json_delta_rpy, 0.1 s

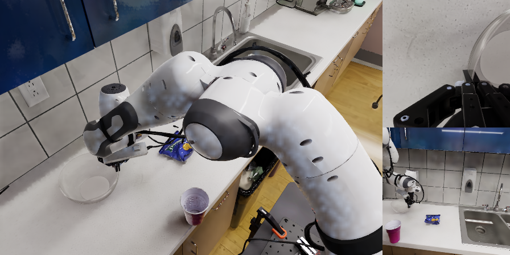R 701 47 73, 7 15 -99, 42 89 16, 3. Camera 130 334 881, 44 -54 -72, -78 -63 0

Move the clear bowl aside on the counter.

{"arm": {"position": {"x": 0.6, "y": -0.1, "z": -0.1}, "grip": 0.50}}
